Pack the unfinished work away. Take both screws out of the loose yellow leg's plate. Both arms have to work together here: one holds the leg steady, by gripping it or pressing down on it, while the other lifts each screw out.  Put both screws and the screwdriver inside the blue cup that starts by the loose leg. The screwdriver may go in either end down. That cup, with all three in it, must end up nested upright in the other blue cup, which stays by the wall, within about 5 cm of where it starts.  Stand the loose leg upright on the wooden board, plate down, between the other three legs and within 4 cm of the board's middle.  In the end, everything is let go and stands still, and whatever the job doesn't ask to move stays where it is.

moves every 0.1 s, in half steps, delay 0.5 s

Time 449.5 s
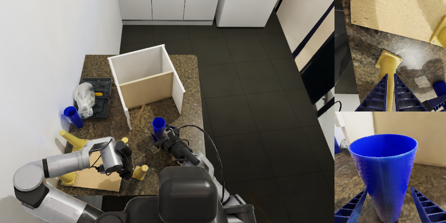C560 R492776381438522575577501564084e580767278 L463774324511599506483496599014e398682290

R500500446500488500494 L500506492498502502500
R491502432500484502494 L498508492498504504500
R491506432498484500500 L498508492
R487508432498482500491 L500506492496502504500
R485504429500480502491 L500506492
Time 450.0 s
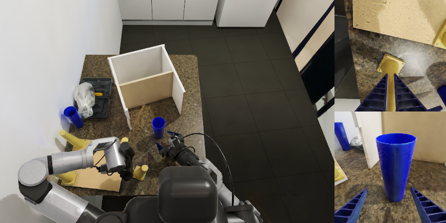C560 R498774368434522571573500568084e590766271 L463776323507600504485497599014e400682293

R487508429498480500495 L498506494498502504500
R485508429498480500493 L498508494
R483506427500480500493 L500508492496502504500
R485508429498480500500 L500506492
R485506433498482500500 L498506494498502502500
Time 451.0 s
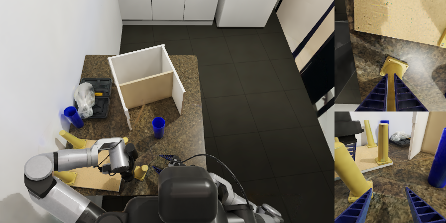C560 R490775334414521546547499588065e608756267 L463778322503600502489499599014e403683297

R493504478 L498502496
R495506480498496500500 L498502496
R495504482 L498502496498502502500
R497504486498496498500
R497504486
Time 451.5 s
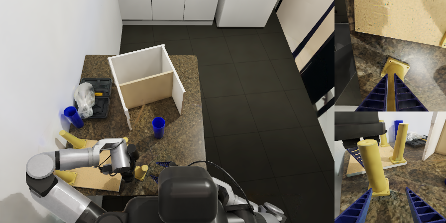C560 R487775325410520539539499592065e610755268 L463779321501600501490499599014e403684298

R497504486498496500500 L500502500
R497506486
R500508490
R502508494
R502506494
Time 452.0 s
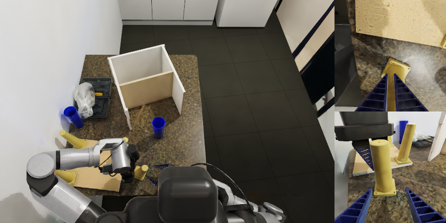C560 R486775322409521536537499593065e610755268 L463780321500600501490499600014e403684299

R502506496
R502504496
R502504496
R502504496
R502504498
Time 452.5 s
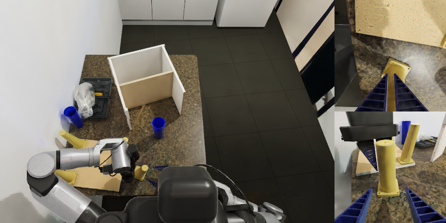C560 R485775320409520535536500593065e610755268 L463780321500600500490500600014e404684299

hold
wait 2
R490504504500498500490 L500508500
R478506507500498500490 L500516500
R466506511500500500495 L500522500
R460508512 L498526500500498500500
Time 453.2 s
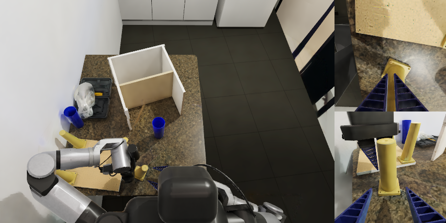C560 R485775320409521535536500593065e610755268 L463780321500600500490500600014e404684299

R459510514 L498528500
R459510514 L500528500
R467508513 L502524500
R472506511 L500520500
R484506507 L500516502
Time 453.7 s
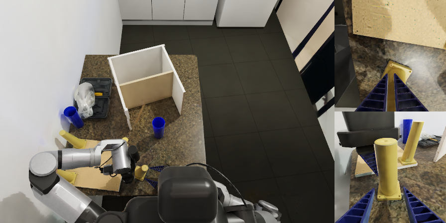C560 R479777322408521534535500594056e605758271 L463784320500600500490500600014e404686300

R494502500 L500512502
R500500500498500500472 L502508502
R500500498498500500472 L502506500
R500500500500500500484 L502504500
R500500500500500500487
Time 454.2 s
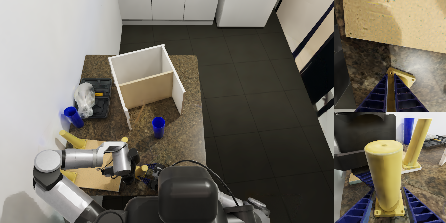C560 R471779325408521534535500594056e597762274 L462790320500600500490500600014e405688302

R500502500500500500487
R500504500500500500487
L500504500500498500486
L500504500500498500486
L500500500
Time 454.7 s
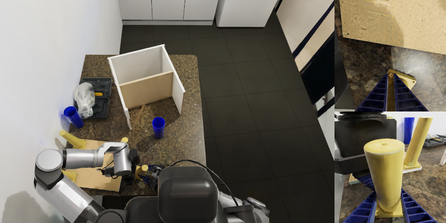C560 R471779325408521534535501594041e597762274 L463791321500600500490500600014e405689302

hold
hold
hold
hold
L500494500
L500488498
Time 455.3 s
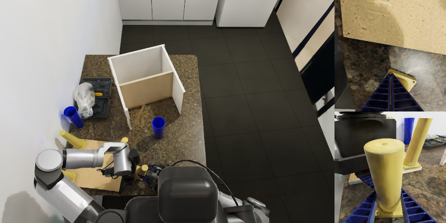C560 R471779325408521534535501594041e597762274 L463791321500600500489500599005e405689302

L500480500
L500474500
L500468502
L502468504
L502474504
L502482502
L500486502
L500486502
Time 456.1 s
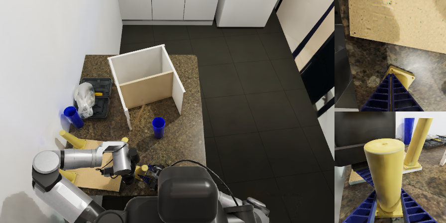C560 R471779325408521534535501594041e597762274 L462786320500600500489500599005e404687301

L502486502
L502486502
L500488502
L500488502
L502490500
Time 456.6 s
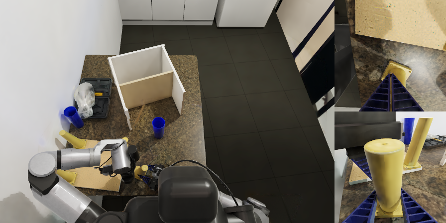C560 R471779325408521534535501594041e597762274 L462781320500600500489500599005e404684299

L502494500
hold
hold
hold
hold
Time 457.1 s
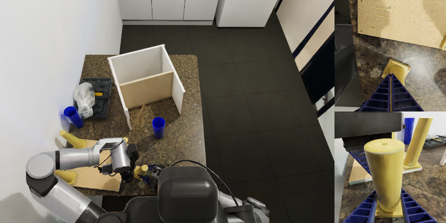C560 R471779325408521534535501594041e597762274 L462779320500600500489500599005e403683298

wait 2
R500502500500500500515 L500486508502496492496
R500502500500500500515 L501474514505492486496
R524494495500500500510 L507464524511488481496
R546484492 L513458527511486477496
R560484505500504502500 L517458533511486476496
R565482517500508502500 L520462537511486477496
R545486516502506502500 L513474525507490486496
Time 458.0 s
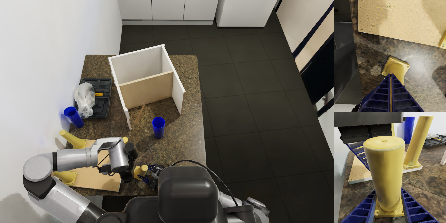C560 R471780325408522534535501594054e599761273 L462775322505600502486498599005e401682294

R533486531502508502517 L511478524505490488496
R536488550500512502517 L515472529507488484496
R534488553500512500509 L513474529507490484496
R528488557500512500517 L511476526507492486496
R525486565502512502516 L509474526507490486496
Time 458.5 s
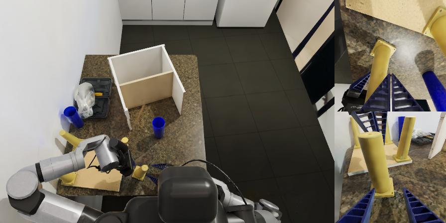C560 R485778326410522537538500592054e608756271 L467766329522597513474494596005e396680284

R523486569502512500509 L509474526507490486496
R521486569502514500510 L509474524507490486496
R521484569502514502509 L509474524507492486496
R523486569500512502500 L509474524505492486496
R521486565500512500500 L507478522505492486496
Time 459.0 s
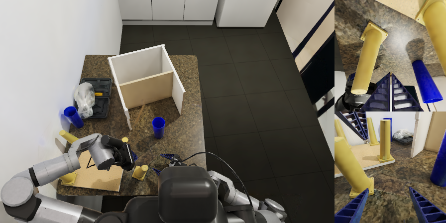C560 R493777340414522547548501588085e610754272 L470759336534592521464492593005e394680279

R519488557502510500500 L507480520505492488496
R514488547502508502500 L505484516504494492496
R514488539502506502500 L505488514504494492496
R505488524 L502492510504496496496
R505490520502504502500 L502496506502498498496
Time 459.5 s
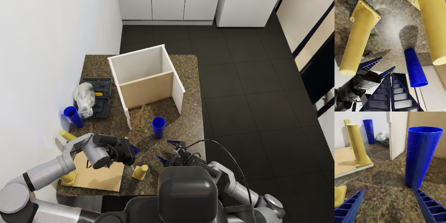C560 R500775357421524556558501581095e609754277 L473752341544585529456492589005e393680276

R505490522 L502494506502498496496
R503492520500504500500 L502494508
R503490516 L502496506502498498496
R501490512 L502496506
R503490514502502502500 L502496504502498498496
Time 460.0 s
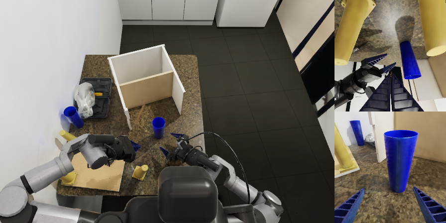C560 R503774365424523560562500578095e607753280 L474749344547581534452492587005e392680274

R503492512 L502496506
R501492512 L502496504500500498496
R501490512502502502500 L502496504500500496496
R500492506e494506498 L500498504
R498494502
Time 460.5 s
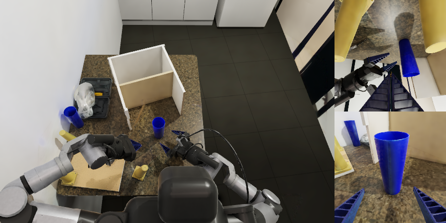C560 R504774369425524562564500577095e607753282 L475748345549580535450492586005e392680274

R498494500
R498492500
R498492500
R498492500
R498494500
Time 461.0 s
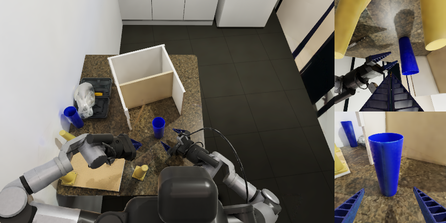C560 R504774371426523563565500576095e606754282 L475747346550579535450493586005e392680274

R498496500
hold
hold
hold
R488502509
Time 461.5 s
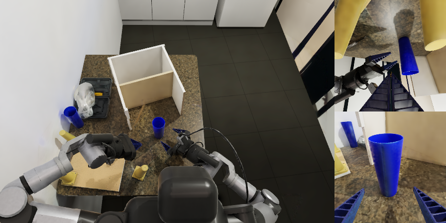C560 R504773371426523563565500576095e606754282 L475747346550579536450493586005e392680274

R479506517
R471510523
R467514525
R467514527
R469514527
R473510523
R477510519
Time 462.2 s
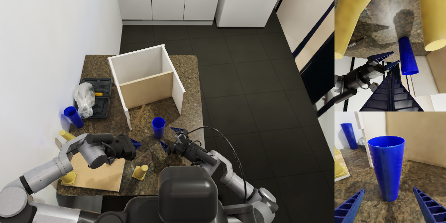C560 R500773374426522563565500576095e602755285 L475747346550579536450493586005e392680274

R488506511
R496504504
R500502502500500500460
R500502500500500500460
R500502500500500498465
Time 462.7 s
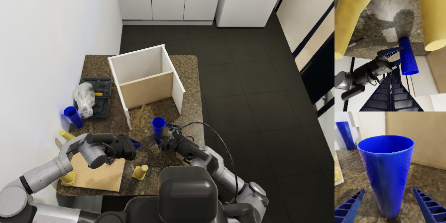C560 R493776380426522563565500576095e595757290 L475747346550579536450493586005e392680274

R500502500500500498484
R500502500500500500488
R500502500500500500488
R500502500500500500488
hold
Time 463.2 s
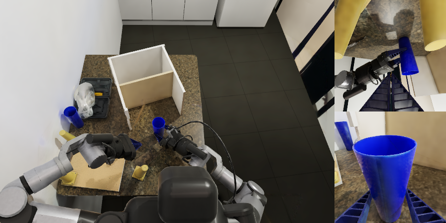C560 R492776381426522563565500576058e593757291 L475747346550579536450493586005e392680274

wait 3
R500492498500500498490
R500482498504498496490
R500474498512498491490
R500468498517496485490
R498470494521494481490
R500472496527494477490
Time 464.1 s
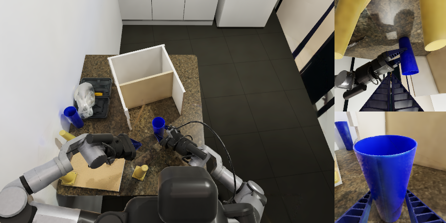C560 R492776380426523563565500576058e594757292 L475747346550579536450493586005e392680274

R498478492529494477490
R498480492529492475490
R498484490527492475490
R498482492529494475490
R498484492529494475490
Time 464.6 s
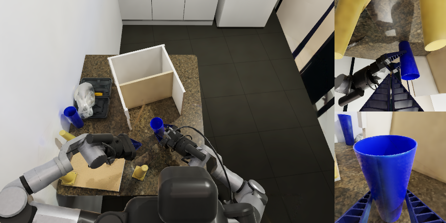C560 R492771379427524564560478577058e594756292 L475747346550579536450493586005e392680274

R498484492529492477490
R498484492529492475490 L502504502
R498484490529492475490 L506506506
R496482490529492475490 L508508508
R498486492527494477490 L508510510
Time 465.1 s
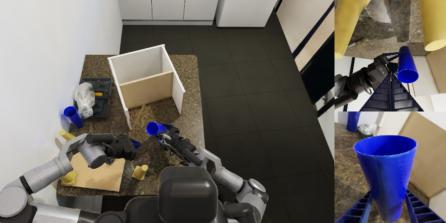C560 R492768377429525566546445569058e595755293 L475747346550579536450493586005e392680274

R498488496515496487490 L506508506
R500490496512496489490 L504506504
R500488496517496487490 L506506506
R498488496517496485490 L506506508
R498492496510498490490 L504504504
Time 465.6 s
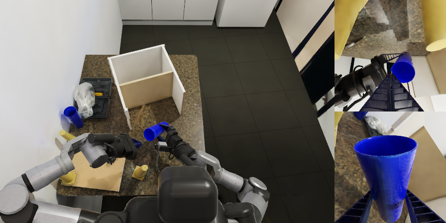C560 R492765375431523568526420554058e597754294 L476749348550579536450493586005e393680276

R498488498514498489490 L504506504
R498488496517496487490 L506506506
R498492496510496492490 L504504504
R500494498
R500494500
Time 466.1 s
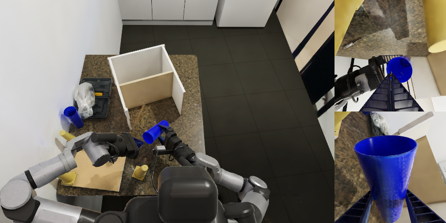C560 R492764375431524569516412546058e597753295 L477750349550579536450493586005e393680278

R500494500
R500494500
R500494500
hold
hold
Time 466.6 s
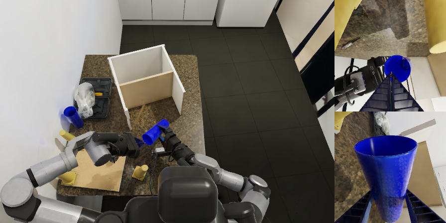C560 R491763374432523569508408539058e598752296 L478751350550579536450493586005e394681280

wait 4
L504506506
L509510514
L513516519
L515518523
L517520523
L517520525
L513516521
L511512518
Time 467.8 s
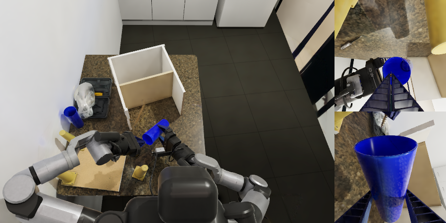C560 R491762374432523569508408539058e598752296 L480752352550579536450493586005e395681282

L506506510
hold
L498500502502500500514
L498500502502500500510
L498498502500498500506
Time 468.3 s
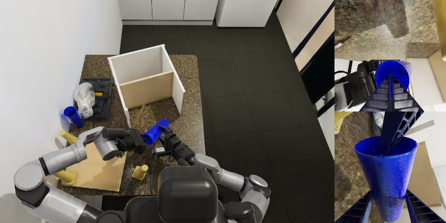C560 R491762374432523569508408539058e598752296 L484757358550579535450493586005e398683290

hold
hold
hold
L489486484
L477474469
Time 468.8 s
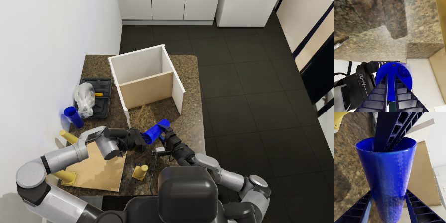C560 R492762374432523570508408538058e598752296 L484758358550579536449493586014e398683291

L474472453498504504500
R502502504 L474472445498508506500
R502504506494504506490 L482476449498512508500
R502504508489506515490 L486484453497516512500
R502508508481508521490 L496490460495520516509
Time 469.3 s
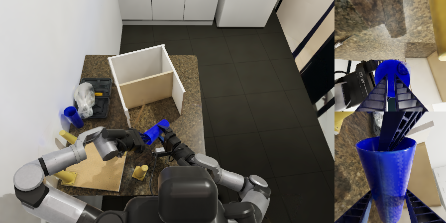C560 R491762374431523569508408539058e598752296 L481755356550578537449492586014e397682287

R504510510477512523490 L501494466495520518509
R502512510477512525490 L503496472497520516513
R503516512475512527490 L503498476497518514509
R505516512475512527490 L503500478495516512509
R505514512475512527490 L503498478495514512506
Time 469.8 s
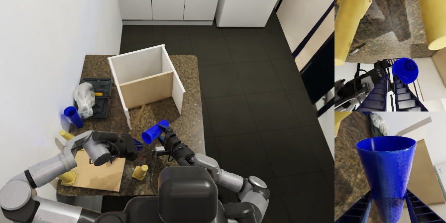C560 R491763375432522570518413546058e596754294 L476749344546584529461489592018e394679279

R505514512475512527490 L501498480497512512512
R505512512475512527490 L501500482497514512509
R502510510475512529490 L501500482496514510509
R503508512475512529490 L501500484496512508505
R505508512475512527490 L501500484496510510507
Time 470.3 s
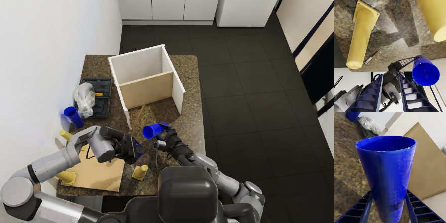C560 R491766377433521571541430559058e592759290 L477748338539590521477488596034e396678282

R505506512475512527490 L501500484496510510505
R504510510475512527490 L501500484496510508507
R505514512475512527490 L501502484496510508505
R504518510477510525490 L501502486496510508500
R504518510479508521490 L501502486496510508500
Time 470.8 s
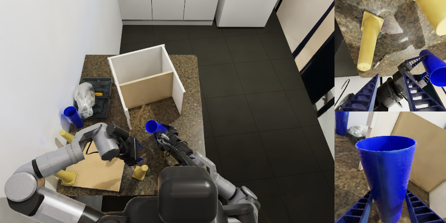C560 R491768379436521574564462567058e586763286 L477748334531594514490488599050e399677287

R504522508485506515490 L499500488498508506500
R502520506492506508490 L501500488498506506500
R502518502494504504490 L501502488498504506500
R502514502e508496504 L502502490498504504500
R502512502e512496505 L500504492496506504500
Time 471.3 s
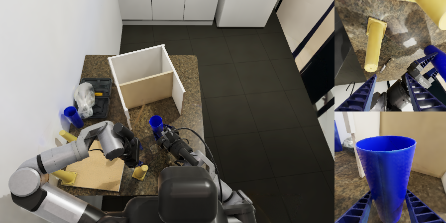C560 R492771381437522574575494566058e582765283 L477748332525596510500490599057e401675290

R502512500 L500504490496506504500
R502510500 L500502492
R502508502 L500502490498506504500
R502506502 L499502486498508508500
R504506500 L502502490498504504500
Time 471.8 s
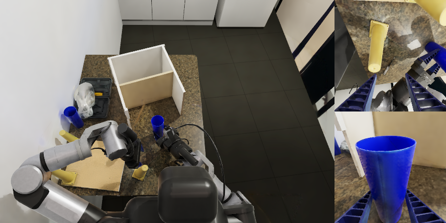C560 R492775382438523575577500564058e581766282 L477748330522597508506490599057e403675292

R504506500 L500502494
R502506500 L500502496
R502506500 L500504494
R502506500 L500504494
R502506500 L500504494
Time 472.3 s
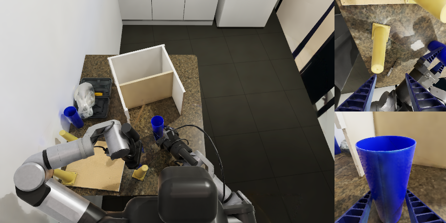C560 R492776382438522575577500564058e581766282 L477748329518598507510491599057e404674293

R502506500 L500502496
R502504500
R502504500
R502504500
R502504500498500500528 L500502496498504504500
R502504500498500500528 L500502494498506506500
R504492492502500502519 L502498496500506506500
R507486486 L502500494498508506500
R523486469500498500500 L502500494498508506500
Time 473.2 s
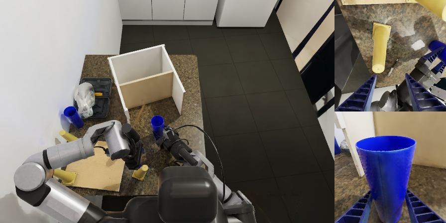C560 R492776382438522575577500564058e581766282 L477748328519598507510491599057e404674294

R534482456498498498500 L502500494500508506500
R538484448494496492500 L502500494500506504500
R538486444489494488500 L502500496500506504500
R526484459494494492500 L502500498500506504500
R524490457489492486487 L502500498500506504500
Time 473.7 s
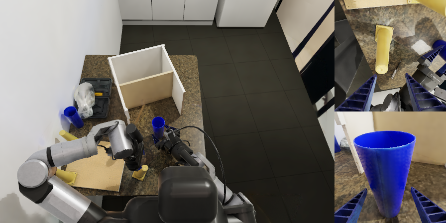C560 R495777379438524575577500564085e585765280 L477748326514599504516494599057e406674296

R532498447483490479487 L502500496500506506500
R519486465491492486493
R516488463489492486490 L500498498500504504500
R528498447481490479490 L500500498500506504500
R519490467491492484494
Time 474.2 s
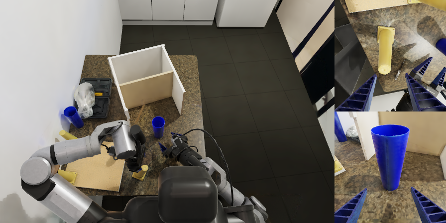C560 R504777365438539569574499567079e596762277 L478749325511599503521495598057e408673298

R519490467491492484485 L502500498500504504500e510490502
R528498447481488479486 L502500496498506504500e512488503
R517490469489492486493
R519492469491492484490 L500500498500504504500
R530498447481488477490 L502500496500506504500
